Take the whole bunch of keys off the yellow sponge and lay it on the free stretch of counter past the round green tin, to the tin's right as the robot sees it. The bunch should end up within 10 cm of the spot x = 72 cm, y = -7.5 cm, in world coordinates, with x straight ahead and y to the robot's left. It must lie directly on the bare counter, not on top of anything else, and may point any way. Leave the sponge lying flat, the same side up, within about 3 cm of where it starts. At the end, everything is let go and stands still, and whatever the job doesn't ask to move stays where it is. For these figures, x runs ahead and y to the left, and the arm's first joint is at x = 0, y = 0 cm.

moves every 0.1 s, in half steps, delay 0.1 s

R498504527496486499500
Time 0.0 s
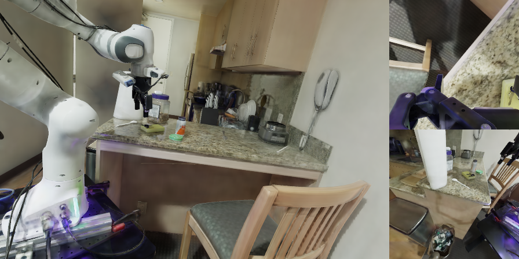C515 R448558470504598519437488577087e378481359

R498506552494472500500
R498510580490460498500
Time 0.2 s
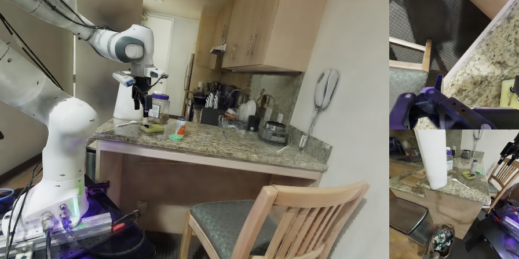C515 R447558471503598518434488574087e380479359

R501510601488454498500
R506512611484450496500
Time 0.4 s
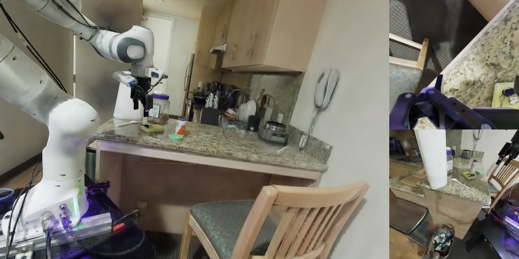C515 R446558476502599517427490567087e384476363

R508514616484448498500
R509514619484446498500
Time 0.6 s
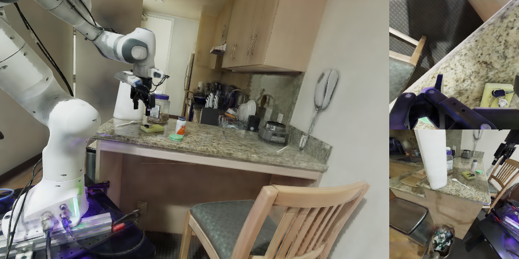C515 R446559483501599514419493558087e389472370

R510514617485448499500
R512510590488462498500
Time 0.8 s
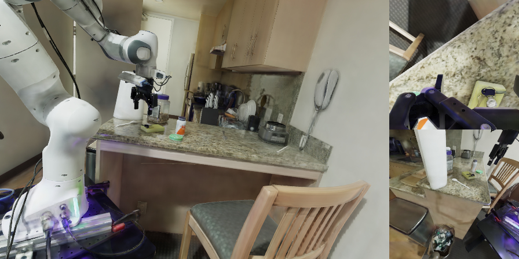C515 R445560490500599510412495548087e395468378

R512510583490466498500
R511506574493466497500
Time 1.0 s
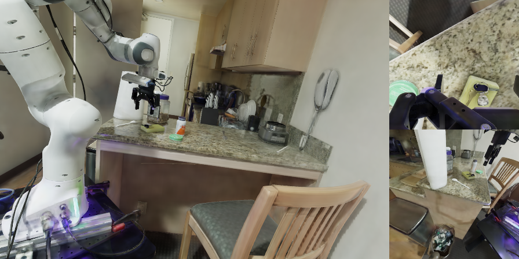C515 R446562496499600507409496541087e399466384

R508502569493468497500
R506500558493474497500
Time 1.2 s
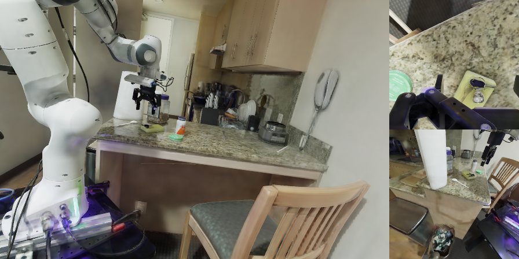C515 R446562500499600506406497534087e401465389

R505500549494476498500
R504500542494478500500
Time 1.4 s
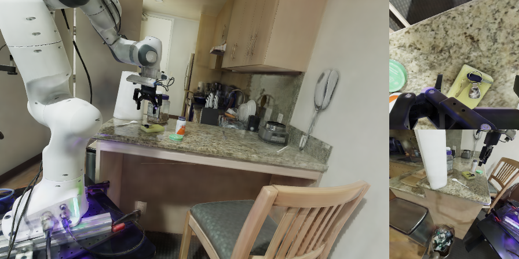C515 R446563504499600505404498529087e403465392

R504498536494482500500
R505498532494484498500
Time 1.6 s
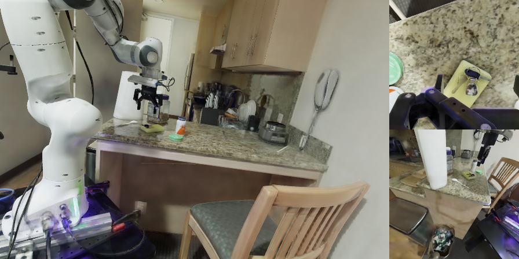C515 R446563506499600505403498526087e405465395

R505498527493484497500
R503496527493484497500
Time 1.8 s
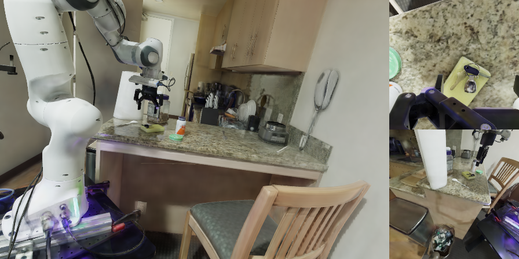C515 R446563508499600504403499523087e406465397

R503496527494484500500
R503496520494488500500
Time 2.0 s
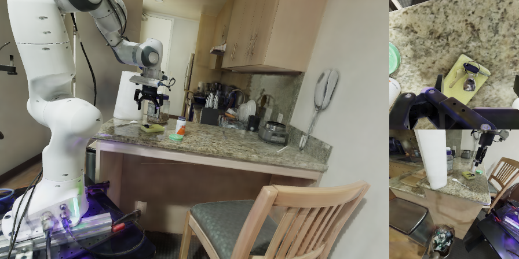C515 R446563509500600503402499520087e406465398

R505496515496490500500
R505494508496492500500
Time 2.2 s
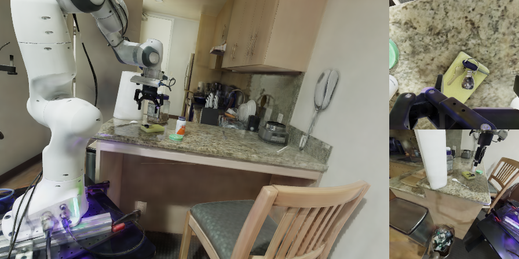C515 R446564511499600503402499519087e407465399

R504494506496494499500
R502492505496494499500
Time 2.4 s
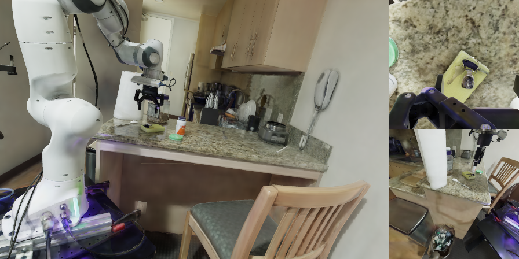C515 R446564511499600502402499518087e407465400

R503494503496494499500
R502494505
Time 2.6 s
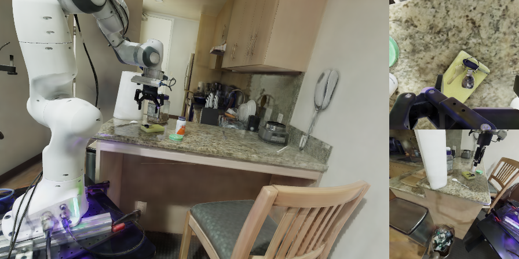C515 R446563511500600502401499517087e407465400

R503498503
R501500503
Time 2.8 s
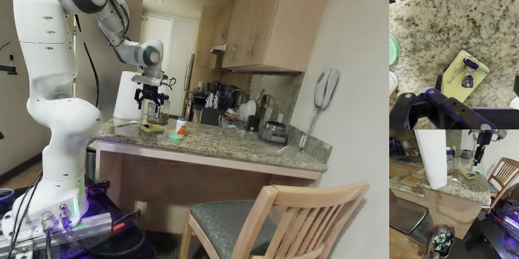C515 R446563511500600501401500516087e408465401

hold
hold
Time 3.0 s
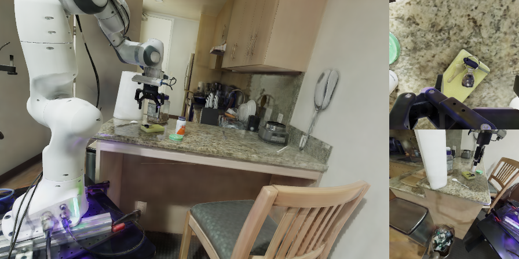C515 R446563511500600501401500516087e408465401

hold
hold
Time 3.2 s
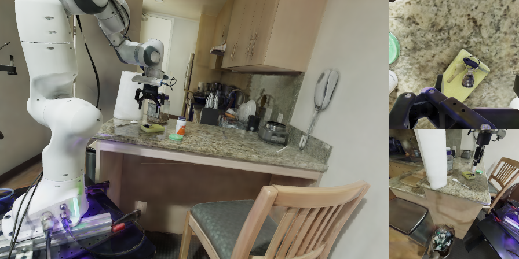C515 R446563511500600501401500516087e408465401

hold
R499526497500506500463
R499550497500510500463
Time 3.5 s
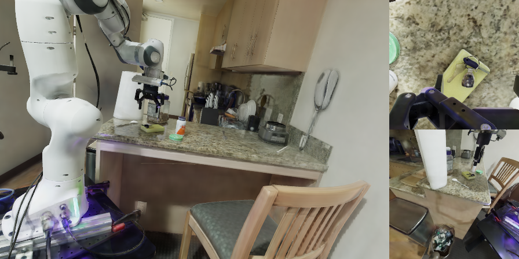C515 R446563511500600501401500516083e408465402

R499554497500512500467
R500562500503514499474
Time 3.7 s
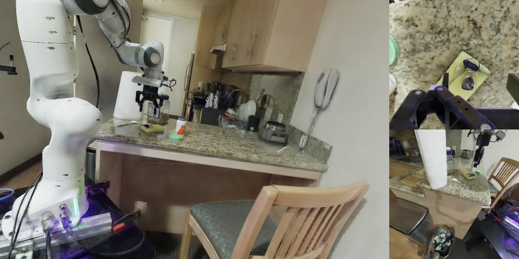C515 R446567511499600499401499516063e409465403

R499560502505516498484
R499556504505516498494
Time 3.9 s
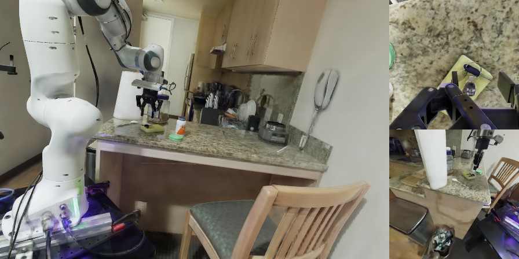C515 R446571511498600499402499518047e409465404

R499550502505516498500
R499538504505514498500
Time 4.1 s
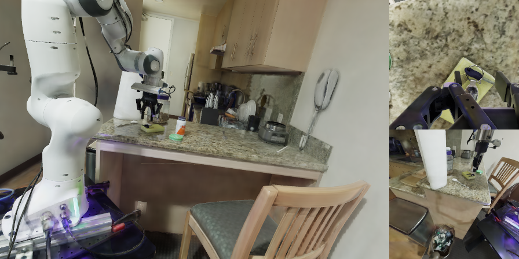C515 R446574510498600498402499520047e410465405

R499532504505512498500
R499528504506510496500
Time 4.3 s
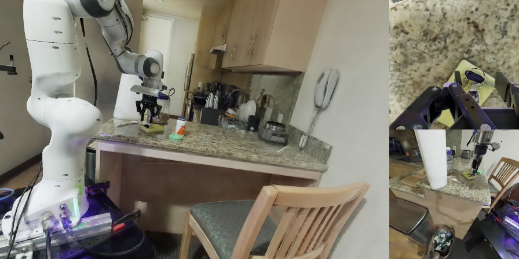C515 R446576511498600498402499522047e410465406

R499528502506508496500
R499528502506508496500
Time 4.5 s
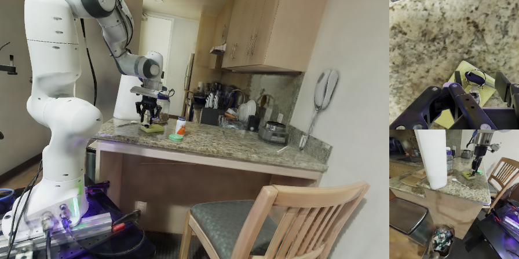C515 R446578511498600499402499522047e411466407

R501528503505508498500
R501526503505508498500
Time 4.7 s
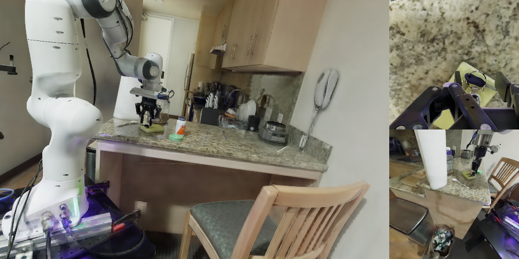C515 R446579511498600499402499522047e411466407

R501520503505508498500
R501514503506508496500
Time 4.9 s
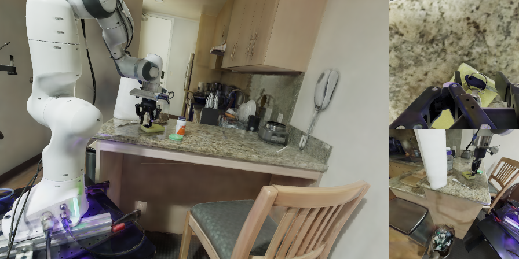C515 R446580511498600499402499522047e411466408

R501510503506508496500
R501508503506508496500
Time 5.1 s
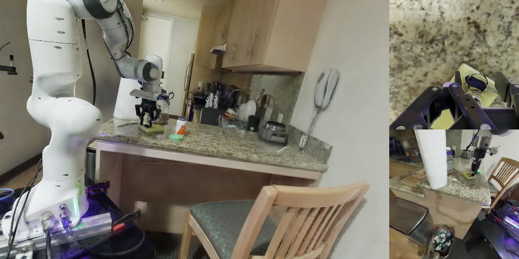C515 R446581511498600499402499522047e411466408

R502508501505508498500
R502508501505508498500
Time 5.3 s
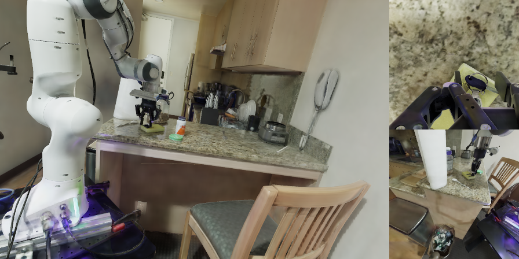C515 R446581511498600499403499523047e411466408

R501506498503506497500
R501504498
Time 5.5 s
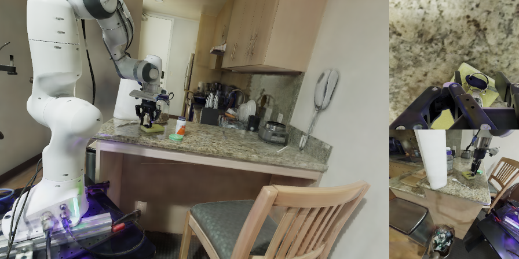C515 R446582511499600500403499524047e411466408

hold
R501496498
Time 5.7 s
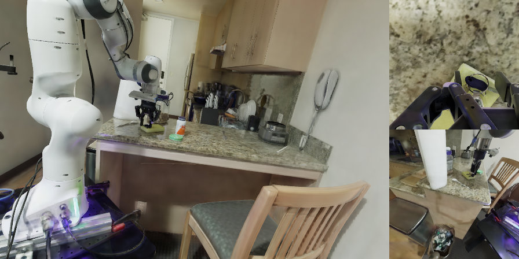C515 R445582511499600501403499525047e411466408

R503496497
R503496497
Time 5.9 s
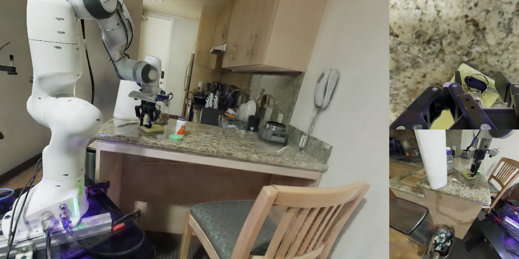C515 R446582511500600501403500525047e411466408

R503496497
R501496496
hold
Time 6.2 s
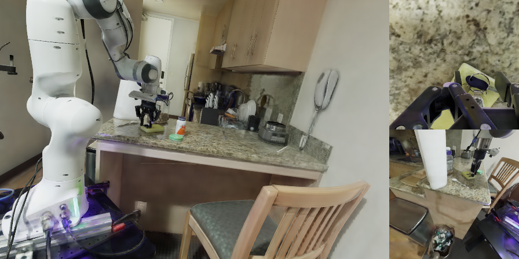C515 R446582511500600501403500526047e411466407

hold
hold
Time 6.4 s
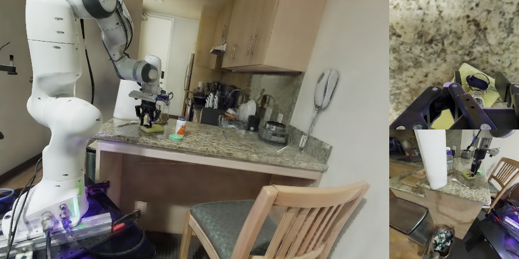C515 R446581511500600501403500526047e411466407

hold
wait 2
R500500500500500500460
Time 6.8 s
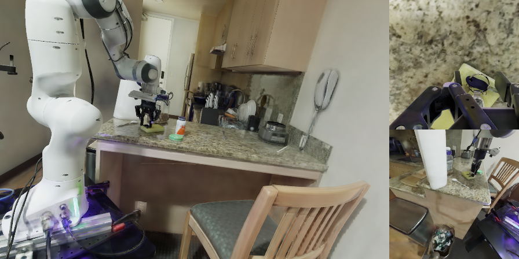C515 R446582511500600501403500526047e411466407

R500500500500500500460
R500500500500500500460
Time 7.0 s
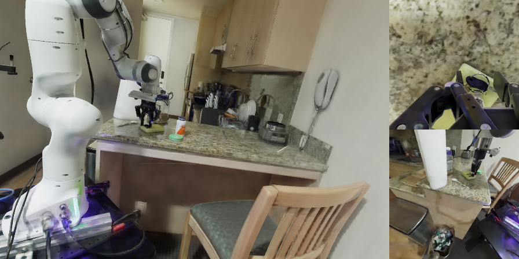C515 R446582511500600501403500526033e411466407

R500500500500500500466
R500500500500500500470
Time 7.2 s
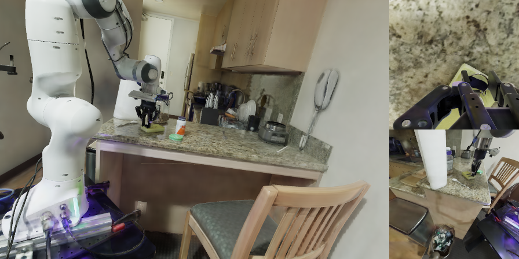C515 R446582511500600501403500526029e411466407

R500500500500500500470
R500500500500500500470
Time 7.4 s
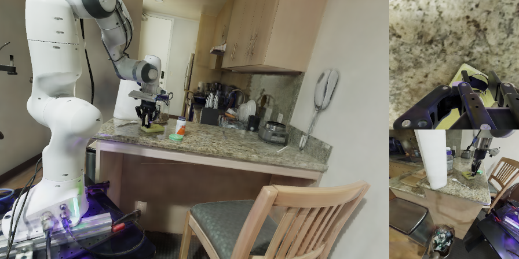C515 R446582511500600501403500526029e411466407

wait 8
R504468501
R507434505
R519400511
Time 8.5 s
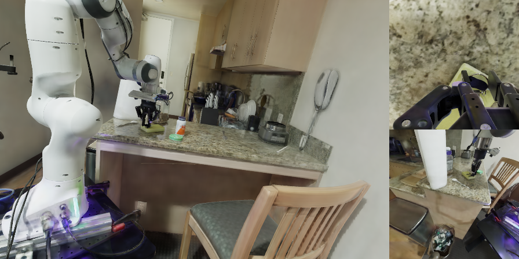C515 R446580511500600501403500526029e410465406

R530378517
R554386533499486502490
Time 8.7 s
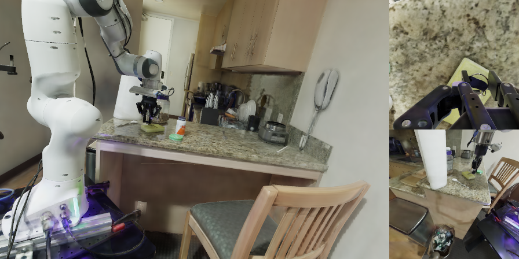C515 R448571512501600502404500527029e409465404

R575406545497472503490
R589444554497460503490
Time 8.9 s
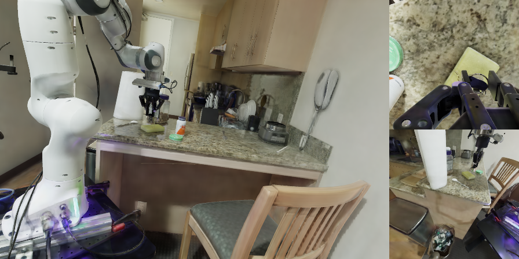C515 R452562514502600503403501522029e409465403

R593474560496456505490
R582498560494458504490
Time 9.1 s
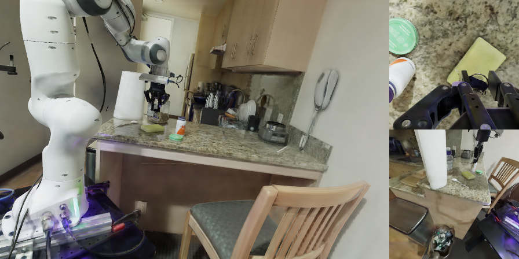C515 R458558516502600503401502512029e411465406

R583510563494458504490
R584510566494456504490
